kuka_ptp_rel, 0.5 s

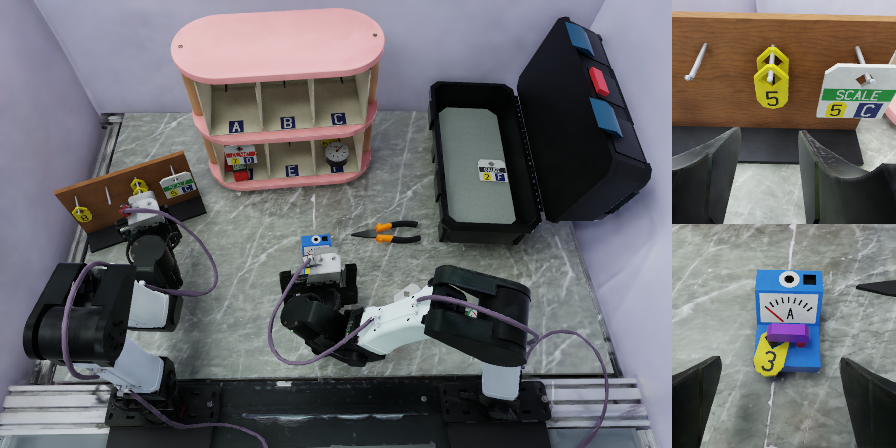R joints 74 107 44 26 63 32, 243 27 68, 96 11 -26, 11 -99 0, 87. L joints -2 88 10 74 -26 0, 352 367 123, 91 40 -3, 40 -92 -1, 41. Camera -185 13 961, 52 -3 -85, -2 -100 2

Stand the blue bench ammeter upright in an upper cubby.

R: PTP_REL {A1 1.18, A2 2.93, A3 -1.68, A4 4.11, A5 1.00, A6 -0.68}
R: GRIP(86.7)
L: GRIP(41.6)
